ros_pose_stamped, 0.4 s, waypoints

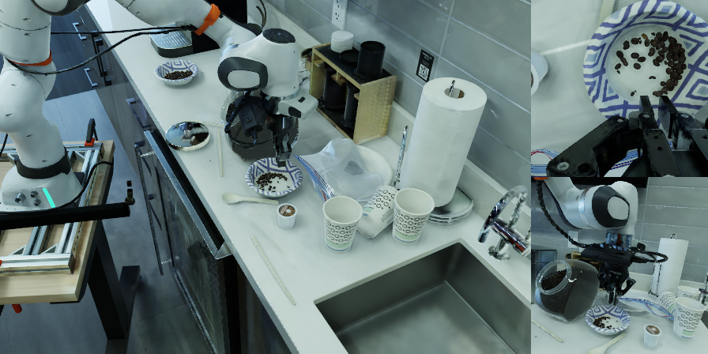R 614 -63 88, 4 0 -100, -14 99 0, 14. Camera 506 -1091 921, 5 76 -65, 100 -6 0
pose: {position: {x: 0.6139, y: -0.0628, z: 0.0884}, orientation: {x: -0.069, y: 0.997, z: -0.001, w: 0.018}}
gripper: {position: 0.0143}

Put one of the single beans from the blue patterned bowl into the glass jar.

pose: {position: {x: 0.6008, y: -0.0727, z: 0.0380}, orientation: {x: -0.190, y: 0.960, z: 0.043, w: 0.203}}
gripper: {position: 0.0142}
